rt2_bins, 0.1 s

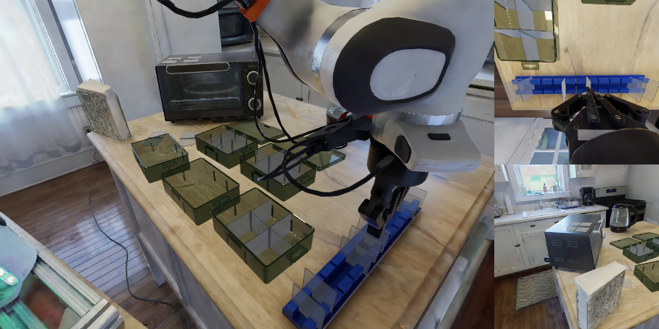R 373 -577 54, 0 0 -100, 95 -31 0, 2. Camera 9 -560 384, 71 45 -54, 52 -85 -4

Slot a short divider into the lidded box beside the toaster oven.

0 128 128 132 128 128 128 255
